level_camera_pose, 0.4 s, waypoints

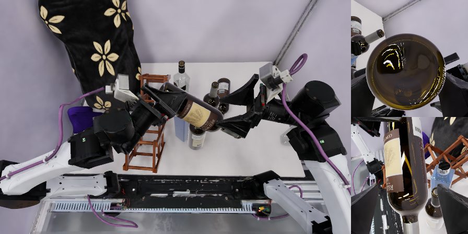R 116 435 265, -97 1 25, 25 17 95, 84. L -16 420 295, 52 4 85, 45 -86 -24, 74. Camera 853, -3 87 49, 100 3 0
R529609316403501525525517595084 L496605324552504585545414476074

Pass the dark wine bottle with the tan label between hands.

R522619316402499520520508598084 L496605324552504585545414476034
